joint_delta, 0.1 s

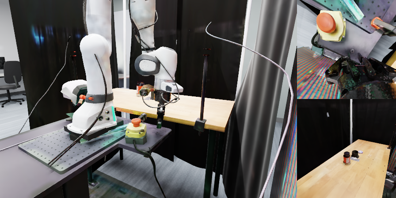R joints -49 4 -10 -172 5 170 -4, 133 -241 31, -6 8 -100, 87 50 -1, 31. Camera -517 -625 339, 80 55 -24, 57 -82 0

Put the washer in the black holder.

R502513508494511531495499
